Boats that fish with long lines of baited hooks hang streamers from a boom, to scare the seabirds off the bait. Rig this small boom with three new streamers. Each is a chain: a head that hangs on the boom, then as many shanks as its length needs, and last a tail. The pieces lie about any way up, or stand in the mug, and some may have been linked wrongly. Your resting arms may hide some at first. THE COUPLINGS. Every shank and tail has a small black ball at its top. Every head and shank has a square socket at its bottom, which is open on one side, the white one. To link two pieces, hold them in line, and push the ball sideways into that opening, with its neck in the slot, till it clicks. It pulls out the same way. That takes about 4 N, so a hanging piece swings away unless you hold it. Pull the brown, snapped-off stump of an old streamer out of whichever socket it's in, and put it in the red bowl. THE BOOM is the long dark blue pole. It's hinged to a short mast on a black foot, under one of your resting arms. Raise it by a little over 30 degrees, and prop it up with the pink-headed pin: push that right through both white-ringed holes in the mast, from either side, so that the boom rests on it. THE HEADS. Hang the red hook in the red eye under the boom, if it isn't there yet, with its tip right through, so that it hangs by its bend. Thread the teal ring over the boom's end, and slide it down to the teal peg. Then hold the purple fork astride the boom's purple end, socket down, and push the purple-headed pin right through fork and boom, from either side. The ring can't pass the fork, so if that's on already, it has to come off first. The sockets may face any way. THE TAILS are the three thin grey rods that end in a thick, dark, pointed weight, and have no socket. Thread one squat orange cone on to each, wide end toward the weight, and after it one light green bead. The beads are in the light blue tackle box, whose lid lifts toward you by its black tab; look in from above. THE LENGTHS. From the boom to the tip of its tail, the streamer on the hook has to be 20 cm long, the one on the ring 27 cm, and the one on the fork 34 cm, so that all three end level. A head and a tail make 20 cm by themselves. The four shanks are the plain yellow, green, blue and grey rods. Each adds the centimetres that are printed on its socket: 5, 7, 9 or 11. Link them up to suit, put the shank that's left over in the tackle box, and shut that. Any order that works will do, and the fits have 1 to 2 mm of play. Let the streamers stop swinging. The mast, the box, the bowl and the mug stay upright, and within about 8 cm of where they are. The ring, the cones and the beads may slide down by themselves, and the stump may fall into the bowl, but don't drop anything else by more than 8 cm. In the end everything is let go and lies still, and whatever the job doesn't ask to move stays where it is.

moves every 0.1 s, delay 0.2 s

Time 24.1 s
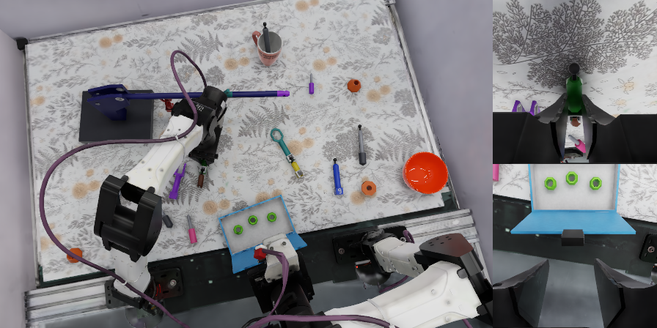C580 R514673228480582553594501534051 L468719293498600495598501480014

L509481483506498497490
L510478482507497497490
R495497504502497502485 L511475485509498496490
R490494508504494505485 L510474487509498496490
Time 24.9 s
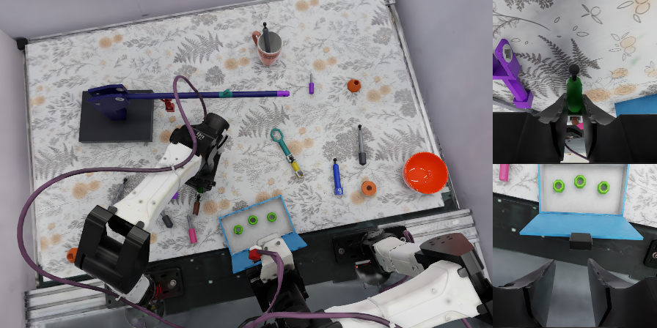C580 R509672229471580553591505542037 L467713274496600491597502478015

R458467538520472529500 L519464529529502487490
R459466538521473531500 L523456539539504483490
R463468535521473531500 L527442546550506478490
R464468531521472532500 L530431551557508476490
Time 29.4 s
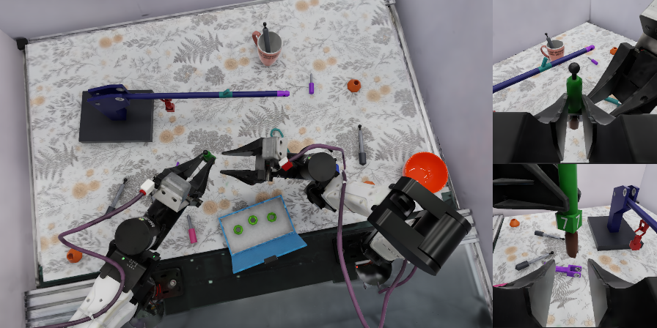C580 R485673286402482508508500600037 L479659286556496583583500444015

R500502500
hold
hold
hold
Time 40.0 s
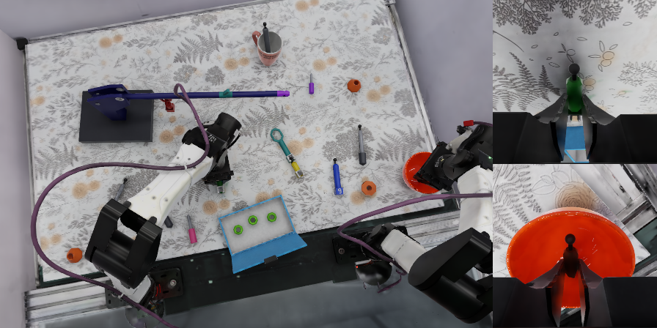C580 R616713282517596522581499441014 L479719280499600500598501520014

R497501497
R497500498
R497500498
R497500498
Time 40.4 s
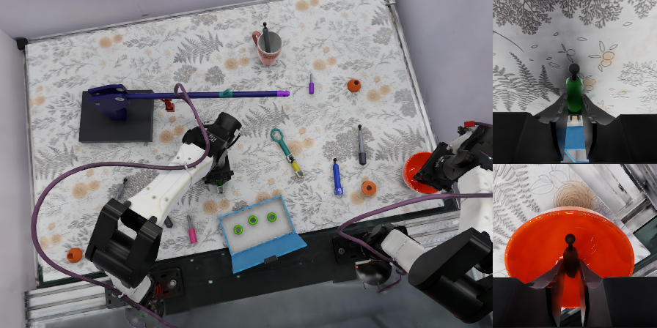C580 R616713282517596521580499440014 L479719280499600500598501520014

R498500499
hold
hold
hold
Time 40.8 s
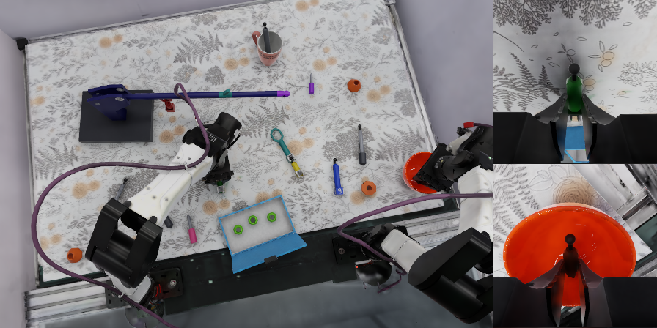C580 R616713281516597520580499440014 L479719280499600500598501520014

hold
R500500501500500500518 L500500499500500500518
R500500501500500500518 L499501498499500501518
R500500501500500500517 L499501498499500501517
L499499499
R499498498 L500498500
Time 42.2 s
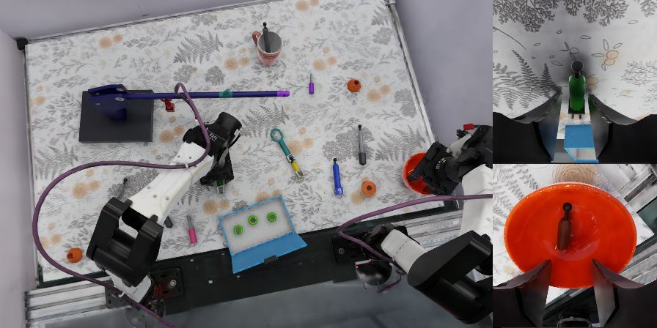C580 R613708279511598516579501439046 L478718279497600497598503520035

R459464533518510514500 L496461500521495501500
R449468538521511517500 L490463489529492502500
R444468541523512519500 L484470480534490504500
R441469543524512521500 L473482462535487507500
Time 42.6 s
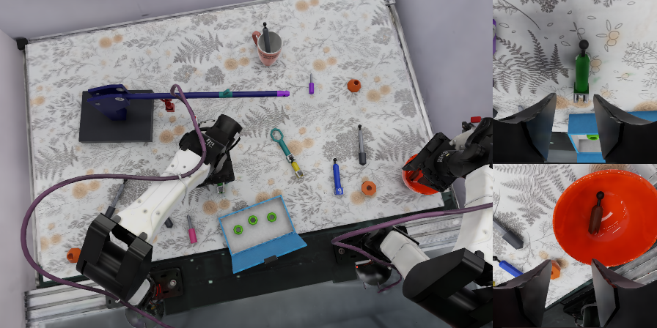C580 R602700285502596527573517434046 L476709277494599510598503521043

R440471545524513522500 L466486452536485508500
R439474545524513522500 L462492449534486508500
R439474545524513523500 L460496449532486507500
R439470547526513523500 L468499459526491504500
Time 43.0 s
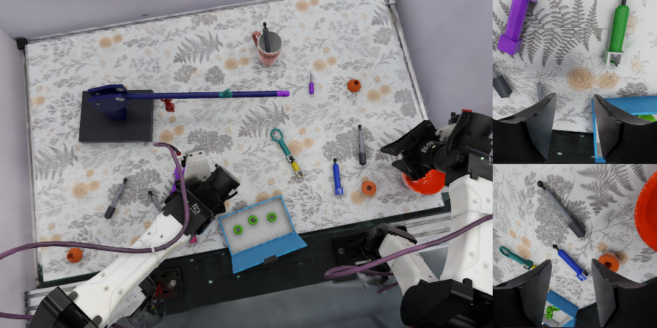C580 R584694296487589545562542434046 L468706259485591538596505526043

R440466549528513524500 L473503464520495503500
R440461550530513525500 L481503477513498502500
R441457550531513525500 L487503485509501502500
R441452549532513526500 L489502493506500502500
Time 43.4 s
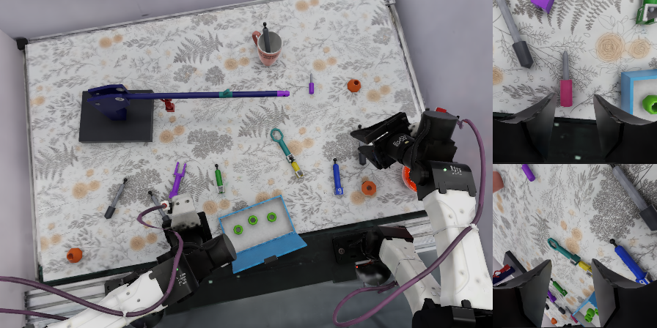C580 R563690305474575561545565439046 L464707245486581557597500525043

R441447548534513527500 L490501497504500502500
R442444546534513529500 L490501499503499502500
R443443543533513530500 L490500500503498502500
R446448537530512529500 L490501500502498502500
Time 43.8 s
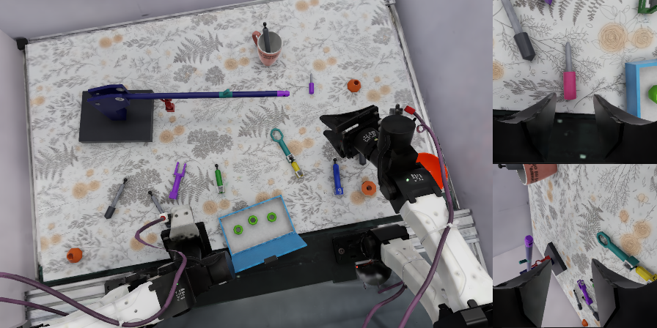C580 R542685313463554576527584453046 L463707243486579559597499523043

R448452530527510527500 L490501500502498502500
R456465522521507521500 L490501501502498502500
R462476515516505516500 L491501501
R473485509511503511500 L494500501
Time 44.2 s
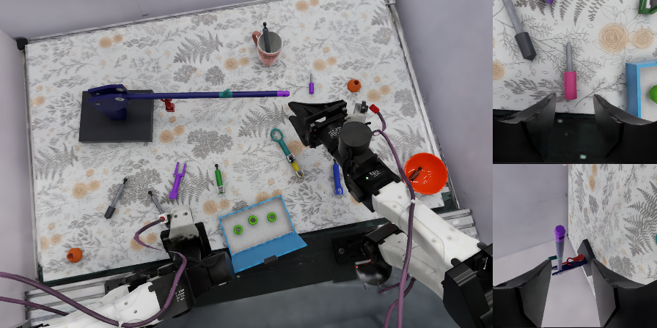C580 R523683320458535584508593465046 L462707243485579560597500524043

R479491506507501507500 L497500501
R489487505507502505500
R494482506507502505500
R496478506508502505500
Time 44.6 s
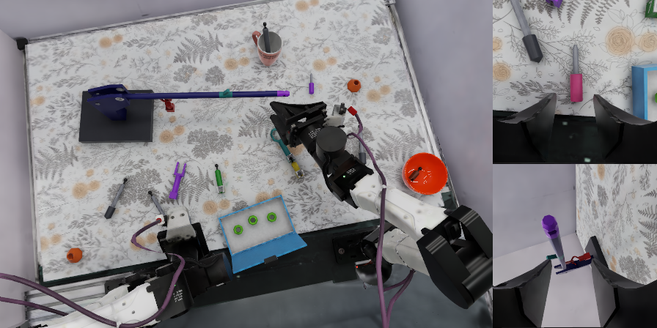C580 R516687320456533584505594466046 L461707243484578561597500525043

R498478506508502505500
R498479506507502504500
R498480506507502504500
R498482505506502503500
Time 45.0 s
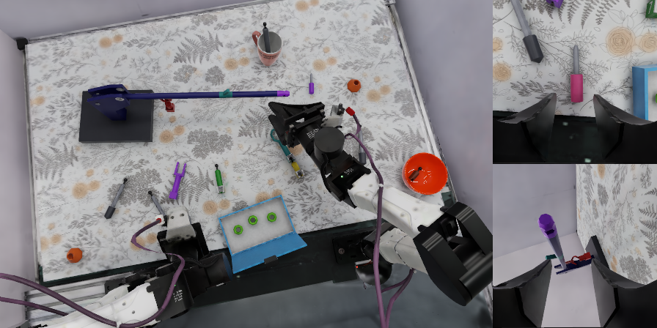C580 R515686321456531584503594467046 L461707243484578561597500525043

R498485504505501503500
R498489503504500502500
R498492502
R499495501
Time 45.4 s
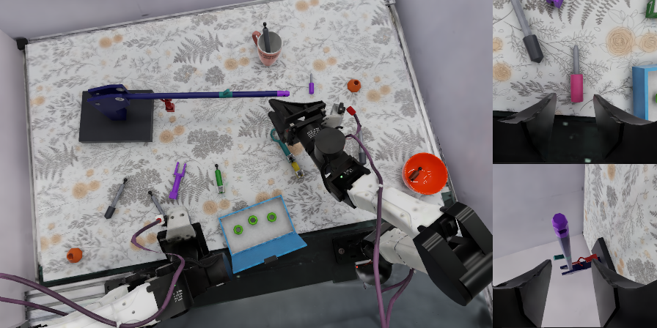C580 R515683322457526586501596471046 L461707243484578561597500525043

R499497501
hold
hold
hold
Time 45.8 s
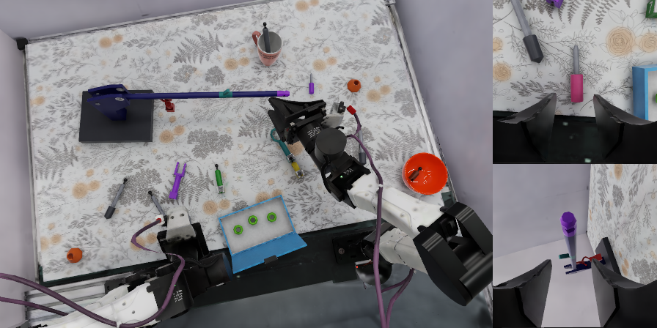C580 R515681322456524587500596473046 L461707243484578561597500525043

R500502499
R500503499
R500503499 L502501500
R500502499 L504503501501500498500
R500502499 L507507503501499497500
R500502500 L509511504502498496500
R500502500 L509514504502498496500
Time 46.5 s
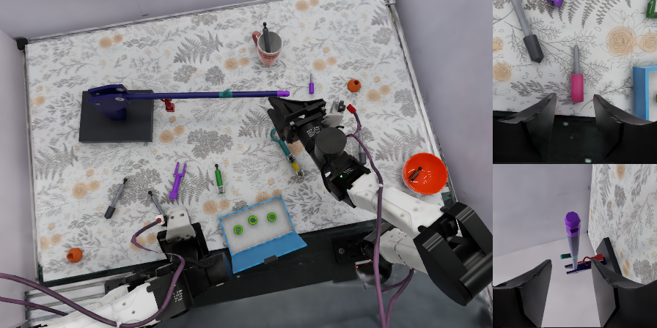C580 R515681322456524587500596473046 L460708243484578561597501525043

R500502500 L509517504502499496500
L505516503501499497500
L504515502501499498500
L503511501501499499500
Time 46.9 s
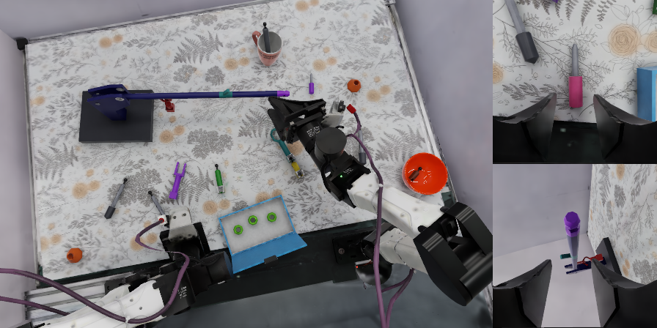C580 R515681322456524587500596473046 L461713243484578561597500525043

L501510500500499500500
L500506501
L500504501
L501502501
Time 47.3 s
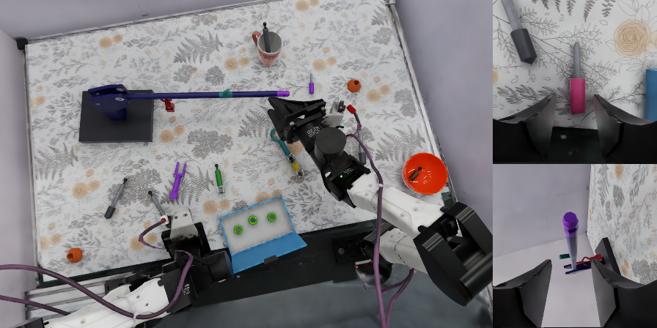C580 R515681322456524587500596473046 L460717243483578560597502526043

L502501501
L503500501
L503500501
L502500501
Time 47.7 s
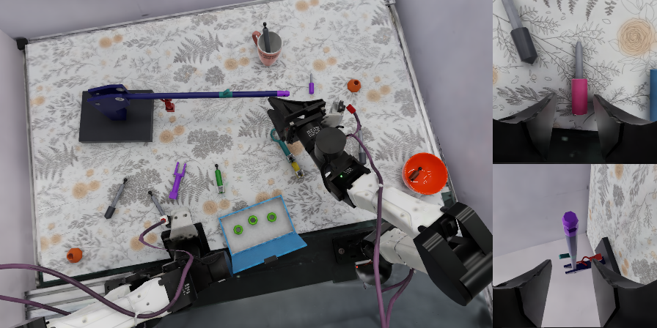C580 R515681322456524586500596473046 L460717243483578560597501526043

L502500501
hold
hold
hold
hold
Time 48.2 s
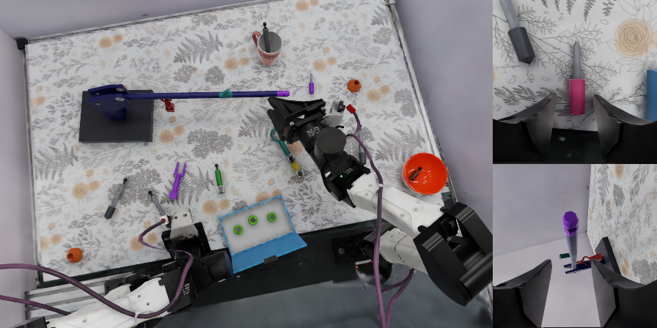C580 R515681322456524586500596473046 L461717243483578561596500526043

L501500501
L501500501500500501460
L501499501500501501460
L501499501500501500470
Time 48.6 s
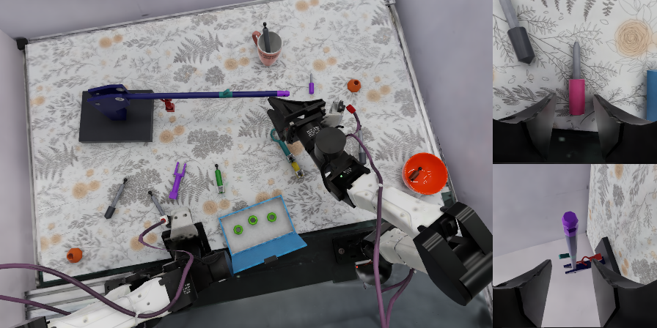C580 R515681322456525586500596473046 L461718243483578560596500527030

L501498501500501500485
L501498501500501500485
L502498501500501500485
L502498501
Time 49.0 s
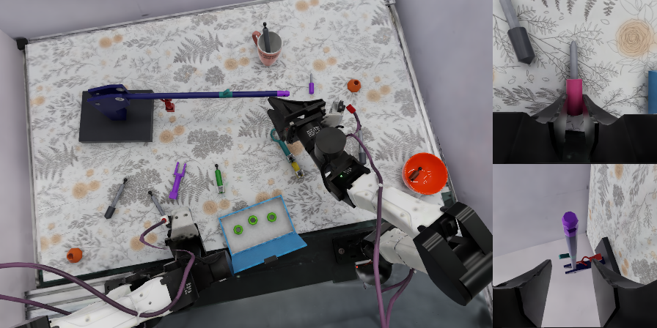C580 R515681322456525586500596473046 L461718243483578560596501526017

L502498501
L502498501
L502498501
L502498501
L502498501
L501499500
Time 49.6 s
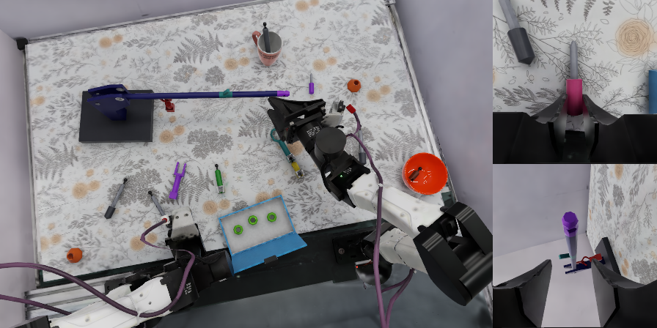C580 R515681322456525586500596473046 L461718243483578561597501526017

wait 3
R499499502 L497499499500500501490
R498498504501500501500 L495497498499500502490
R494499509 L493492498499501504490
R492500514 L490487499498502506490
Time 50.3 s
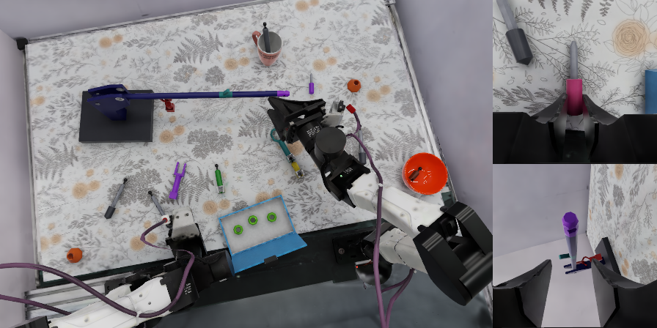C580 R514681323456524586500596473046 L461717243484578561597500525017

R490500518501499500480 L489481504498507507490
R489500521501499500480 L488477509497510508490
R491500519501500498486 L489473521498515506490
R493502516500500496500 L491471529498519505490
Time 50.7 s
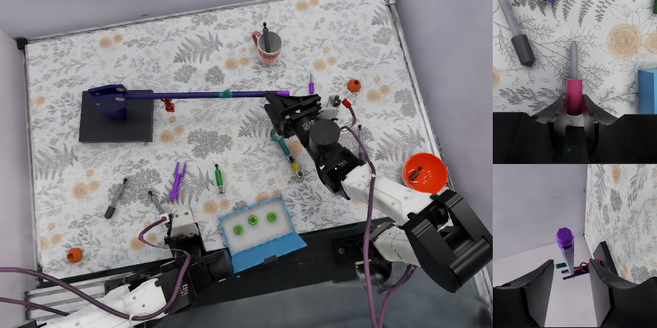C580 R512684328457527586501596471027 L461711245485577562597501523017

R496499509500500492500 L488470538499522503490
R499498505498500488500 L490468546501524500490
R501492500498500484500 L487465554503524498490
R503484498499500481500 L485462561506523498490
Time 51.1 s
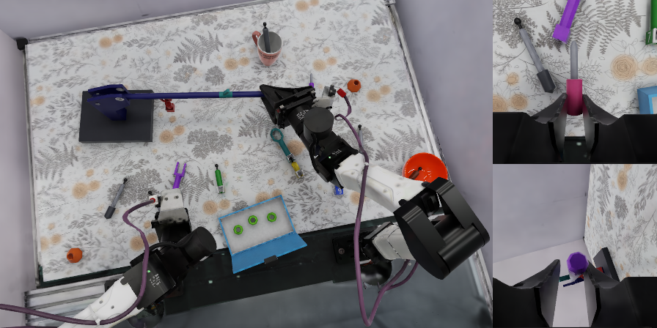C580 R510683333458529586506596471026 L453702256488577563599504515016

R502466497503500481500 L480459566507522498490
R500452496506500481500 L476457569508521498490
R497445496507500481500 L472457571508518498490
R496443495508500481500 L470460570508515498490
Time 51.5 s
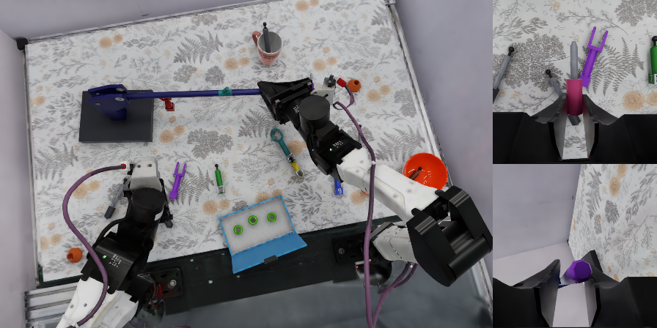C580 R509677333461536585522593471026 L441690274493574566600502508016

R495446494507500481500 L473465565508512498490
R494448493507499480500 L475467561508509498490
R492450493506499480500 L484473552508507498490
R490451493506499480500 L489481544507505497490
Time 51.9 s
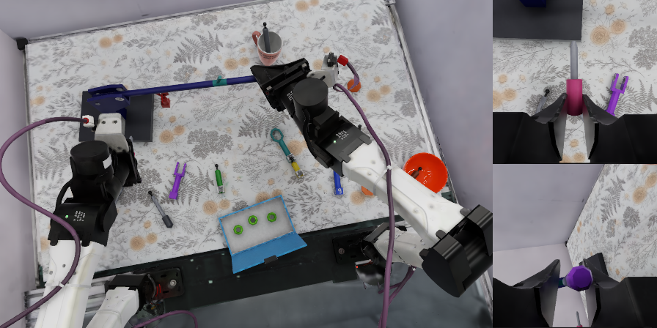C580 R505658334464534587536591480026 L427681293494574567600503506016

R488458494505499479500 L497488531506504497490
R486467495503499478500 L501491524505504497490
R485473496503499482500 L504492518505504497490
R484474496503499486500 L505492516505504497490
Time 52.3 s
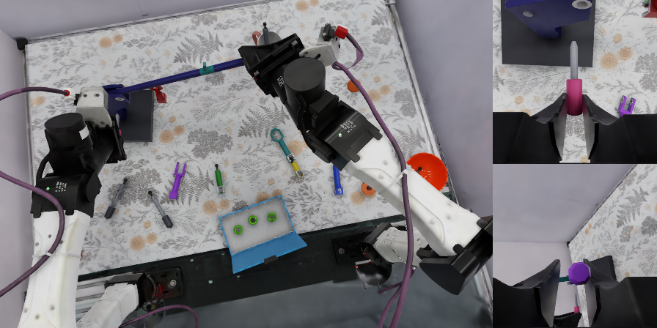C580 R499637334465530589548587490026 L422678301494573568600503506016

R485477496503499492500 L505493513505504497490
R486478497504500497500 L506494512505504497490
R492488497502500498500 L506495511505504497490
R497496497 L506494511505504497490
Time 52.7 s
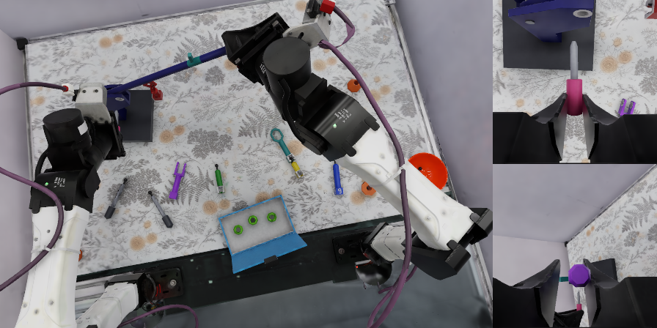C580 R493627334465528589555584495026 L422677302494573568600503506016

R499500498 L505495510505503498490
R500502498 L503496508503502498490
R499501497 L502497505
R499501497 L501499503
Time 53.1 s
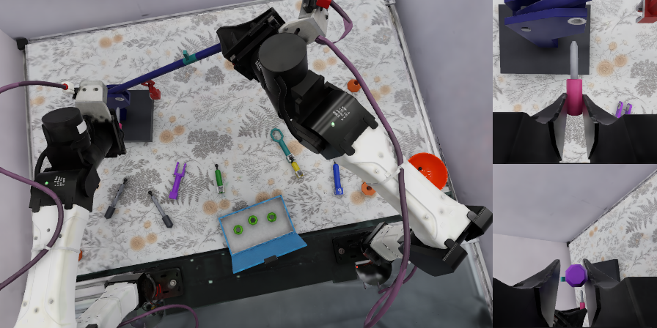C580 R492625334465528589555583496026 L423676305497570571600500503016

R499501498
hold
hold
hold
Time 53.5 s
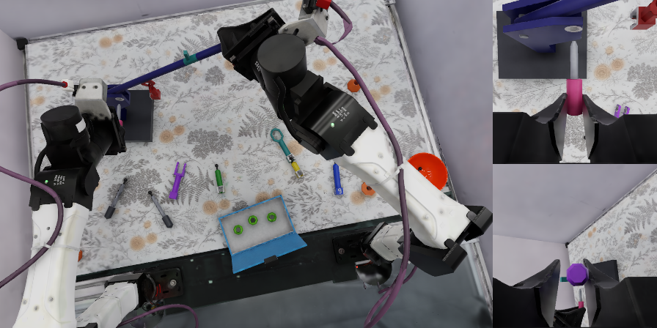C580 R492626334466528590556583495026 L424676306499570572600499503016

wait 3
L501501500
L500502502498500500490
L500502504497500500490
L500501507
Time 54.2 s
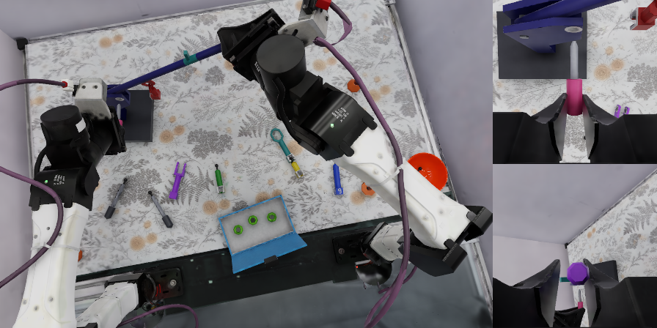C580 R492626334466528590556583495026 L424676306499570572600499503016

L500502506
L501503503
L501504501
L501503501
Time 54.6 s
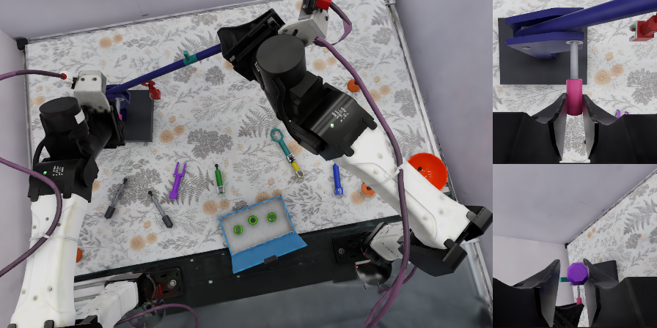C580 R492626334466528590556583495026 L423675309499570571600499503016

L501502500
L501501499
hold
L501501499
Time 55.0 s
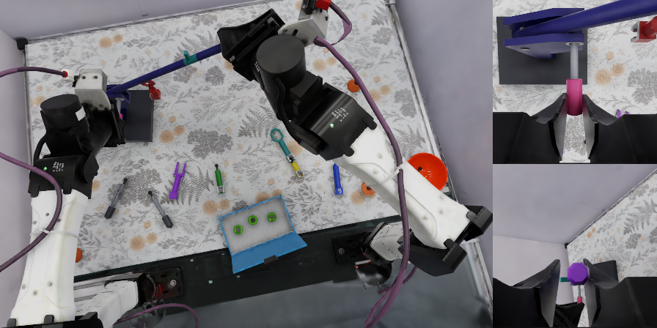C580 R492626334466528590556583495026 L423676310499571570600499503016

L501501499
L501501499
L501501499
L501501498
L501501498
L501501498
L501501498
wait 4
L500499501
L500499502
L500499504501500500490
L499498506
L499499508
L499499511
L500500513
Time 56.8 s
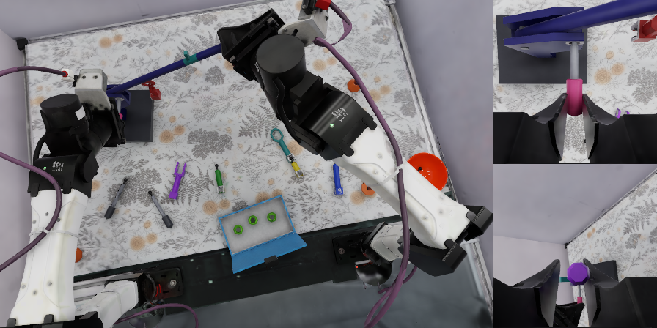C580 R492626334466528590556583495026 L423676310499571570600499503016

L500499513
L500498511
L499498511
L499498512
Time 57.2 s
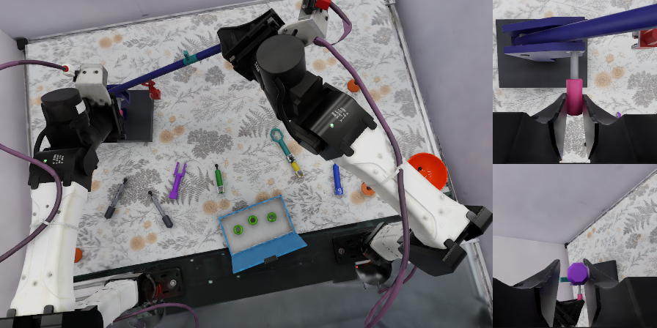C580 R492626334466528590556583495026 L423676312499572569600499502016

L499498512
L499498512
L499499512
L499499511
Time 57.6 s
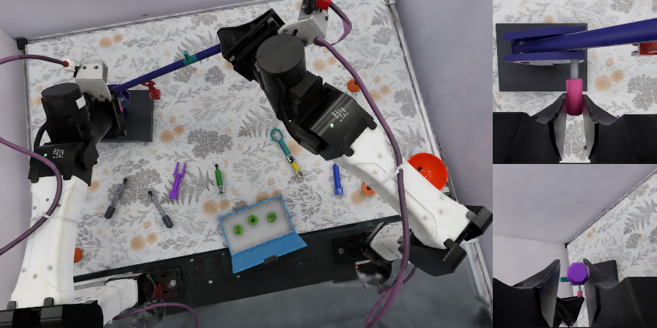C580 R492626334466528590556583495026 L423676314499572569600499502016

L499499512
L499498512
L499498512
L499499511
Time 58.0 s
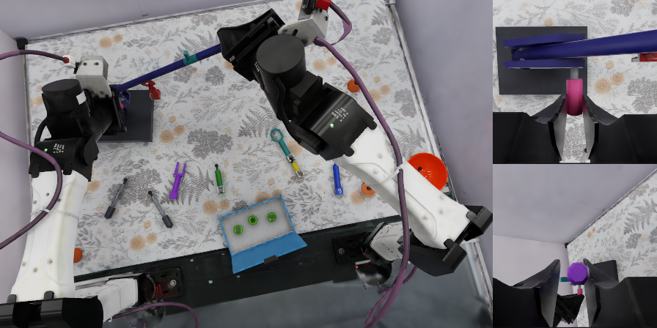C580 R492626334466528590556583495026 L423676316499572569600499502016

L499499508
L499499507
L499499506
L499499506
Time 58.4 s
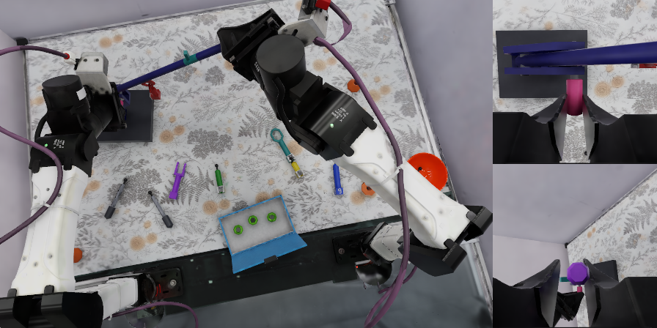C580 R492626334466528590556583495026 L423676318499572569600499502016

L499499506
L499499506
L499499505
L499499504
L499499503
L499499502
